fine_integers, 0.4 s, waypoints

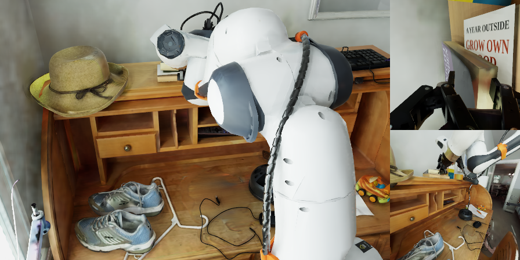R 809 33 473, 84 -28 -47, -45 15 -88, 47. Camera -271 269 908, 82 -20 -54, -24 -97 0
80949,3347,47331,-13302,18488,-11069,4651

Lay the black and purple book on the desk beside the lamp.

81364,3633,47173,-13326,18447,-11072,4600
